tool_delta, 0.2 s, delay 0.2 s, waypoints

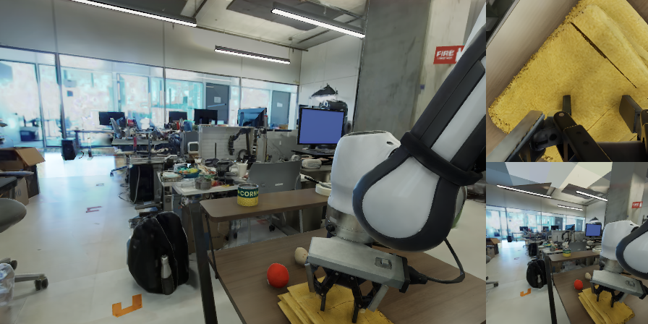R 199 357 400, 0 100 3, -92 -2 39, 53. Camera 385, 1 18 98, 100 -4 0

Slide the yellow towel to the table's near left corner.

R511509507502503502499
